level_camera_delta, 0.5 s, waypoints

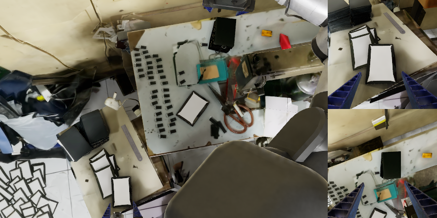R 192 850 501, 2 97 25, 99 1 -13, 83. L -152 1111 -119, -10 60 80, 100 5 9, 83. Camera 1042, 0 98 21, 100 0 0

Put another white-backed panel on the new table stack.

R500500500500500500502 L498510501500499500501
